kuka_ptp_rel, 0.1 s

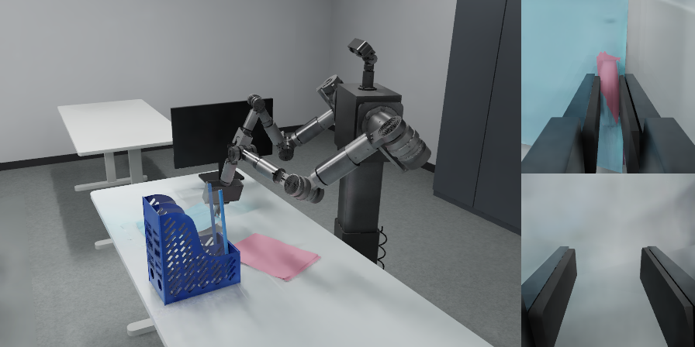R joints 140 -76 -96 -102 22 124 8, 514 -326 179, 43 5 -90, 10 -100 -1, 31. L joints -135 -110 149 -56 -24 77 6, 595 -36 58, 24 -25 -94, -90 -41 -12, 8. Camera 615 1835 913, -10 -93 -34, -99 11 0

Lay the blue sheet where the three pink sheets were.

R: GRIP(31.3)
L: PTP_REL {A1 0.12, A2 0.89, A3 0.78, A4 -1.03, A5 -1.66, A6 -0.04, A7 2.82}
L: GRIP(0.0)
